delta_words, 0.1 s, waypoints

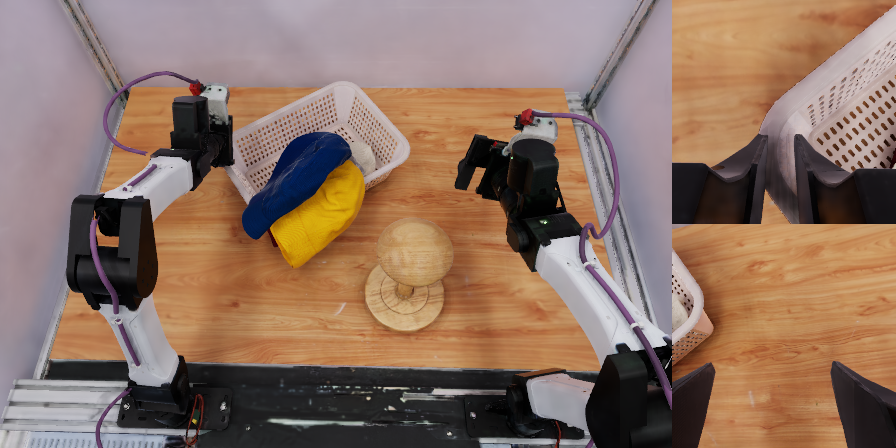R 252 757 545, -2 39 92, 97 21 -7, 86. L -257 861 682, 9 59 80, 99 1 -12, 19. Camera 962, -2 87 50, 100 2 0

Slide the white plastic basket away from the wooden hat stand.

R right 0 L left 46 down 7 near 26 tipnear 2 ccw 11 tipright 1 close 19
